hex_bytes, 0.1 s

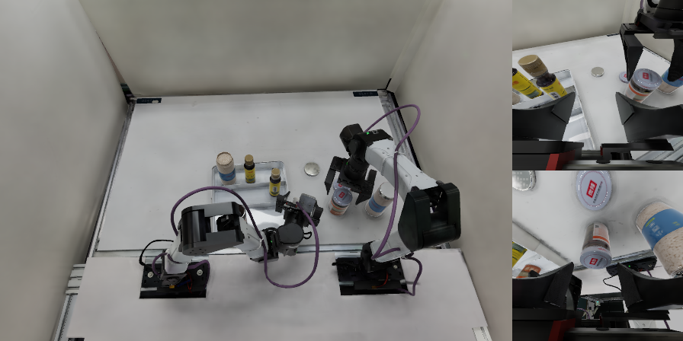R 261 843 406, -1 100 1, 92 1 -38, 86. L 128 845 397, 34 3 94, 94 2 -34, 85. Camera 950, -2 86 51, 100 2 0

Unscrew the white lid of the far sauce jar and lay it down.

800800800800800800005800800800800800800002
